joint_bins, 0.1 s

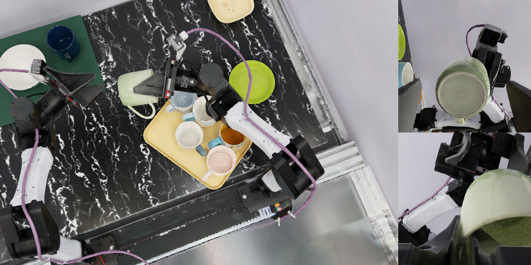R joints 20 85 55 36 -42 75, 342 -31 323, 47 88 8, 33 -9 -94, 9. L joints -9 101 65 36 55 -91, 413 75 286, 43 -90 0, 0 0 100, 89. Camera -20 -58 1306, 20 -7 -98, -35 -94 0

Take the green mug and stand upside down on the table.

128 128 128 128 128 128 0 128 128 128 128 128 128 255
